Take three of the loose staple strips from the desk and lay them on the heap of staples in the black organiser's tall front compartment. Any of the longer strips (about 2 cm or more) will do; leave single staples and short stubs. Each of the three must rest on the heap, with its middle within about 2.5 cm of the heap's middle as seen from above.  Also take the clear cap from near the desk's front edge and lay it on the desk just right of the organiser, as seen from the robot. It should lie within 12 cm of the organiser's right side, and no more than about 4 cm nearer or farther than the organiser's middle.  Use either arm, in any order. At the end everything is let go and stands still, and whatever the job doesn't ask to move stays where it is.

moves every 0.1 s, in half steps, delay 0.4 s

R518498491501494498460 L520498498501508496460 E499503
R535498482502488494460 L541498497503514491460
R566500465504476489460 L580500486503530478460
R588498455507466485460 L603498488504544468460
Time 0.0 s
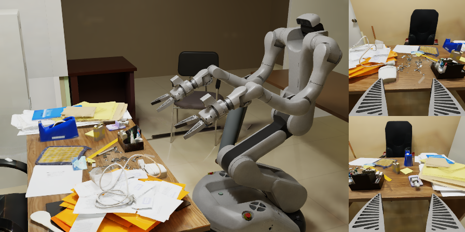C521 R469681762415545472469500595119e622658799 L503676654414543473470500596119e657656688 E500527

R602496453512454483465 L613490470497552463460
R605496455515446480488 L608486466492556461477
R596492464521444482500 L603490456486556460493
R588488468522442484500 L597486448483554461500
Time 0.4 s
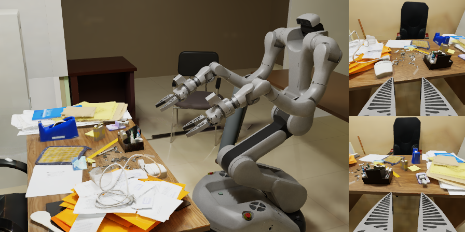C521 R481680754424551460455501589044e620658805 L517676657417555495492497600044e662649673 E500527

R581486472524442485500 L588474445480554466500
R575486478527444488500 L581466447476554469500
R566480480528444492500 L575460451473554472500
R561474476525442495500 L572456461472556476500e473358487
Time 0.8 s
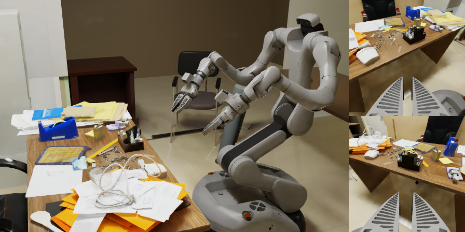C521 R505681742454566440422502563030e609652821 L538678658441577525535497594020e665622647 E500527

R553468473525444500500 L571458469469558479500e483344494
R555466468525442502500 L577450464466562482500e489334503
R557464462523442506500e434394470 L594446464461568485500e508336509
R559466456525440508500e443398456 L612444467457574484500e525344513
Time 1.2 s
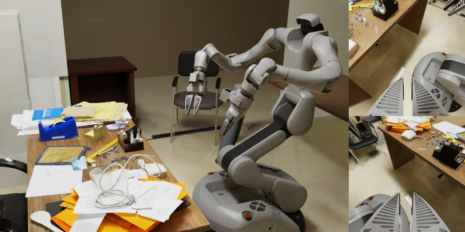C521 R525683734488580442403503524030e592636830 L557679653474592529569497573020e661595640 E500527

R560462452523440512500 L611446469459568489500e547372509
R564464445523438514500 L603448475464558494500e563398506
R579474444523438514500 L565452481477540501500e558434502
R584476443520438515500e480414420 L518456495489520507500
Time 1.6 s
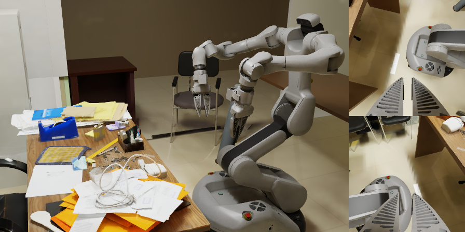C521 R541682729510591459402503483030e581619826 L573678650494598516589497546020e660574640 E500527

R589476441519438519500e489410418 L503480497496508505500
R588472436518438523500 L504494499
R600476434514440521500 Le492474510
R605482438512444521500 Le489468513
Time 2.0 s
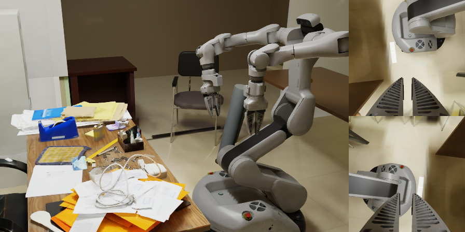C521 R558680720517597481418503444030e576605811 L588672646500600500598500520020e667560641 E500527

R590486450509458518500 L482482496
R575490459506468513500e523448436 L488488498
R549494474504480508500e518454458
R528490478500488506500 Le489468515
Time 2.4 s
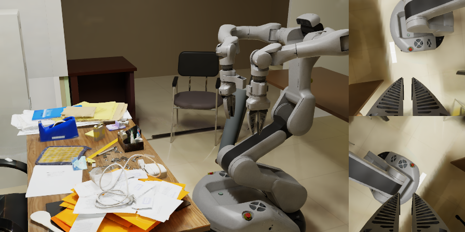C521 R576677709507600497445501416030e576591796 L590673646501600501598499519020e668558641 E500527

R510494489 Le489468515
R505500497e504488495 L485482495
Re501490496
L508508501
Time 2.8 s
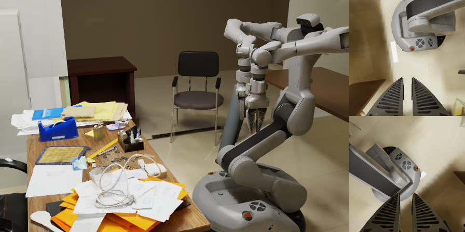C521 R587675703501600500459500409030e579584786 L590674647501600501598498520020e668556642 E500527

L506506500
hold
hold
B505500500
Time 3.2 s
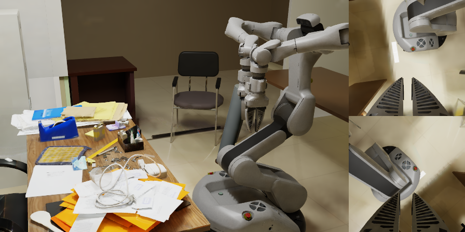C521 R587675703500600500459500409030e580583785 L588671646500600500598500519020e667553643 E500527

B510500500
B515500500
B519500501
B521500500
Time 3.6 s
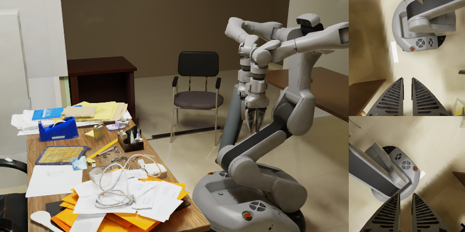C521 R587675703500600500460500408030e579582785 L588671646499600500598500519020e667553643 E500527

B522500500
B522500500
B522500500
B522500500
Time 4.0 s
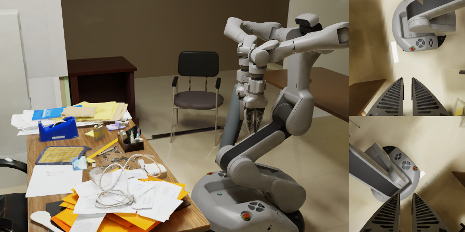C521 R584675702500600500460500408030e577582784 L585671645499600500598500519020e664553642 E500527

B522500500
B523500500
B523500500
B523500500
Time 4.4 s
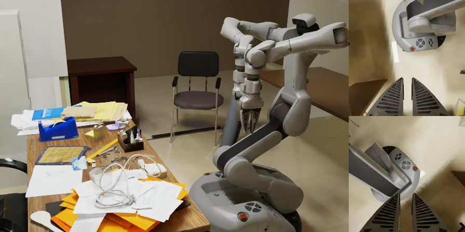C521 R580675700500600500460500408030e572582782 L581671644500600500598500519020e659553641 E500527

B523500500
B522500500
B522500500
B522500500
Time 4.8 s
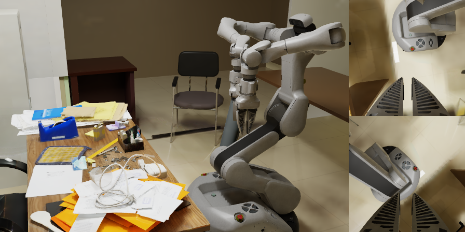C521 R575675699500600500460500408030e568582781 L576671642500600500598500519020e655553639 E500527

B522500500
B523500500
B523500500
B523500500
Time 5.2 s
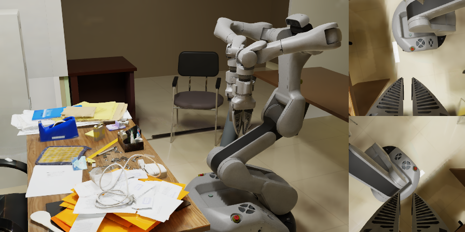C521 R570675697500600500460500408030e563582779 L571671641500600500598500519020e650553638 E500527

B523500500
B522500500
B522500500
B522500500
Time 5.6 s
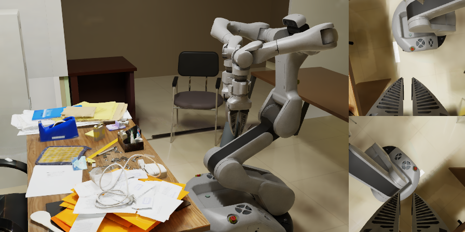C521 R566675696500600500460500408030e558582778 L566671639500600500598500519020e645553636 E500527

B522500500
B523500500
B523500500
B523500500
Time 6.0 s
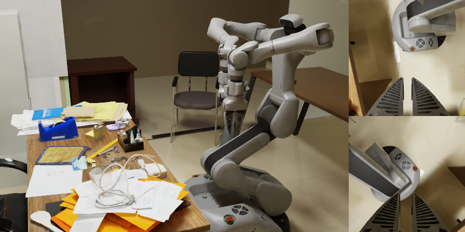C521 R561675694500600500460500408030e553582776 L562671637500600500598500519020e640553635 E500527

B523500500
B522500500
B522500500
B522500500
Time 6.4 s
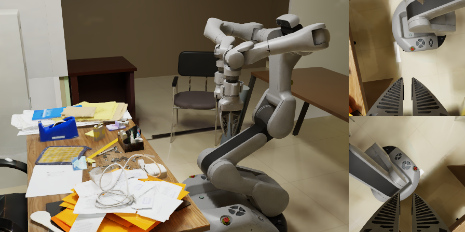C521 R556675692500600500460500408030e549582775 L557671636500600500598500519020e636553633 E500527

B522500500
B522500500
B523500500
B523500500
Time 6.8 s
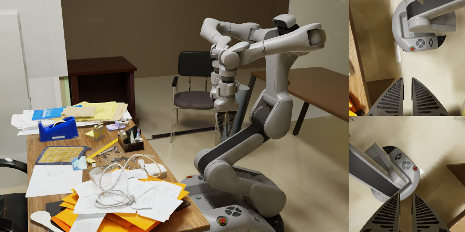C521 R551675691500600500460500408030e544582773 L552671634500600500598500519020e631553631 E500527

B523500500
B523500500
B522500500
B522500500
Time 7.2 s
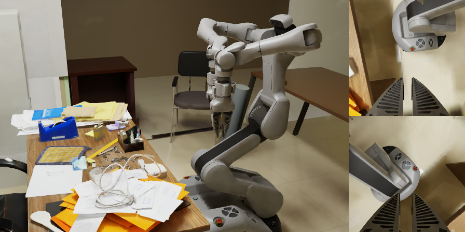C521 R547675689500600500460500408030e539582772 L547671633500600500598500519020e626553630 E500527

B522500500
B522500500
B523500500
B523500500
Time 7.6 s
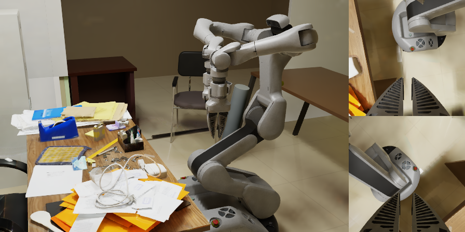C521 R542675688500600500460500408030e534582770 L543671631500600500598500519020e621553628 E500527

B523500500
B523500500
B522500500
B522500500
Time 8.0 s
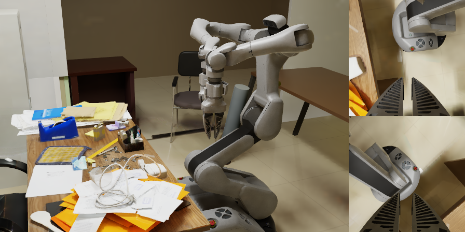C521 R537675686500600500460500408030e530582768 L538671630500600500598500519020e617553627 E500527

B522500500
B522500500
B523500500
B523500500
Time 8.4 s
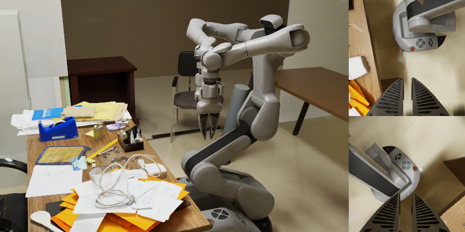C521 R532675685500600500460500408030e525582767 L533671628500600500598500519020e612553625 E500527

B523500500
B523500500
B522500500
B522500500
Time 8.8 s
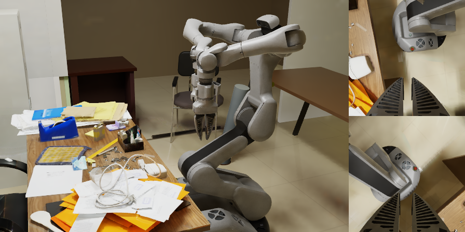C521 R528675683500600500460500408030e520582765 L528671626500600500598500519020e607553624 E500527

B522500500
B522500500
B522500500
B523500500
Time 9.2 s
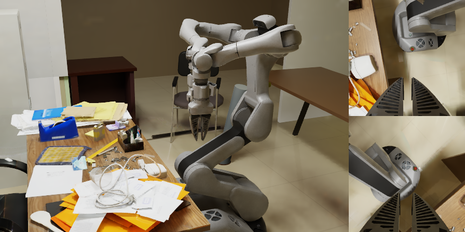C521 R523675681500600500460500408030e515582764 L524671625500600500598500519020e602553622 E500527

B523500500
B523500500
B523500500
B522500500
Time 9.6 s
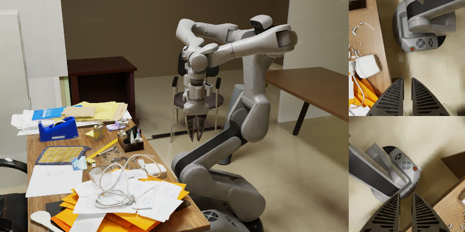C521 R518675680500600500460500408030e511582762 L519671623500600500598500519020e598553621 E500527

B522500500
B522500500
B522500500
B522500500
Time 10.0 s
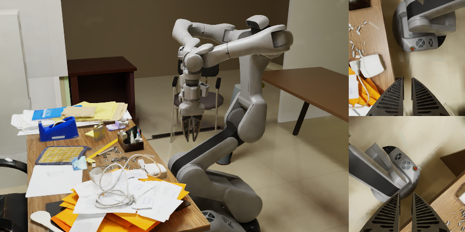C521 R513675678500600500460500408030e506582761 L514671622500600500598500519020e593553619 E500527

B523500500
B523500500
B523500500
B523500500
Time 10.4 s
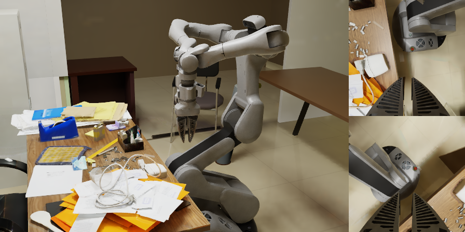C521 R509675677500600500460500408030e501582759 L509671620500600500598500519020e588553617 E500527

B522500500
B522500500
B522500500
B522500500
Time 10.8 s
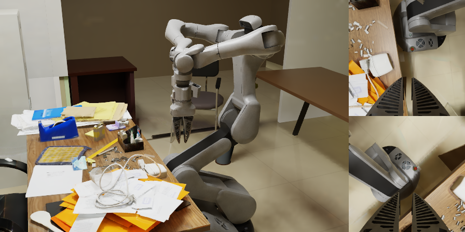C521 R504675675500600500460500408030e496582758 L505671619500600500598500519020e583553616 E500527

B523500500
B523500500
B523500500
B523500500
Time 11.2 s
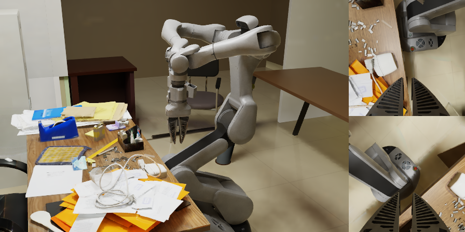C521 R499675674500600500460500408030e492582756 L500671617500600500598500519020e579553614 E500527

B522500500
B522500500
B522500500
B522500500
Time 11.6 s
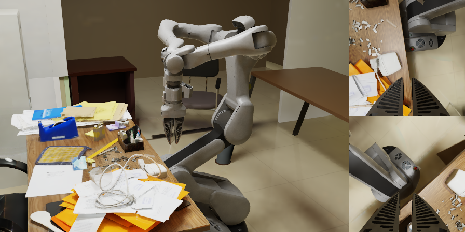C521 R494675672500600500460500408030e487582754 L495671616500600500598500519020e574553613 E500527

B522500500
B523500500
B523500500
B523500500
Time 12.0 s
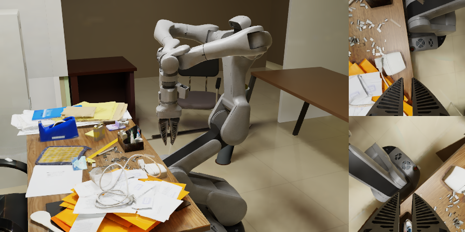C521 R490675671500600500460500408030e482582753 L491671614500600500598500519020e569553611 E500527

B523500500
B522500500
B522500500
B522500500
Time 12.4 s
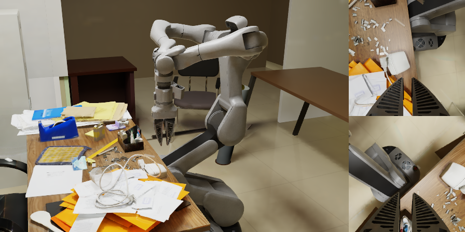C521 R485675669500600500460500408030e477582751 L486671612500600500598500519020e565553610 E500527

B522500500
B523500500
B523500500
B523500500
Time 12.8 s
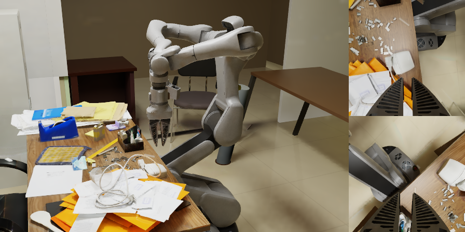C521 R480675667500600500460500408030e473582750 L481671611500600500598500519020e560553608 E500527

B523500500
B522500500
B522500500
B522500500
